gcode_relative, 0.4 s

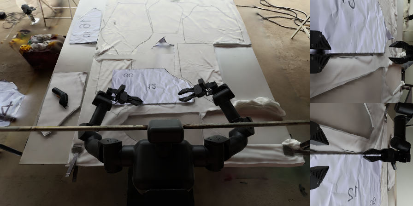R 497 -153 81, -1 87 -50, 100 1 1, 43. L 489 146 22, 1 -86 -50, -100 -2 2, 9. Camera -194 37 1166, 51 0 -86, -1 -100 0

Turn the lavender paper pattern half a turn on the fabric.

T1 G91 G1 X0.0 Y0.0 Z0.0 A0.0 B0.0 C0.0 S44.0
T2 G91 G1 X-0.3 Y0.2 Z-0.6 A0.0 B0.0 C0.0 S0.0
